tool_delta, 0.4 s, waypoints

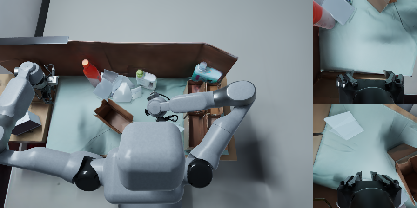R -21 1150 350, -11 96 24, -91 0 -42, 24. L -597 1116 421, -12 99 -3, 8 -2 -100, 83. Camera 1395, 1 95 32, 100 -1 0

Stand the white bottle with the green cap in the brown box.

R545431478509506534506 L625467482504503518498
